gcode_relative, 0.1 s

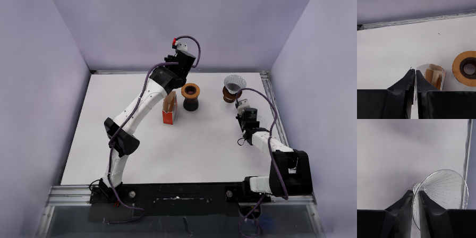R 333 -354 69, 72 -26 -64, 7 -89 45, 7. L 460 50 315, 88 18 -43, 6 -96 -27, 1. Camera -164 13 953, 51 -1 -86, -1 -100 0

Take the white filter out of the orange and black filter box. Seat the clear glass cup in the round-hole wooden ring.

T1 G91 G1 X-2.4 Y2.9 Z9.1 A0.0 B0.2 C0.2 S0.0
T2 G91 G1 X-8.3 Y4.4 Z-2.3 A1.8 B0.2 C-2.1 S0.0
